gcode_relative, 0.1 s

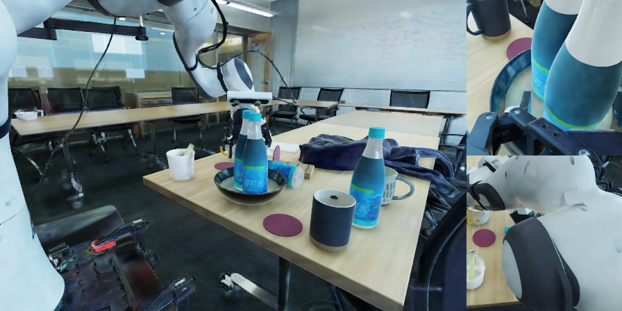R 533 108 112, -47 -65 -60, -81 58 2, 90. Camera 91 -380 325, 60 74 -30, 78 -62 0

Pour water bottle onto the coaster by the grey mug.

G91 G1 X0.3 Y0.1 Z0.5
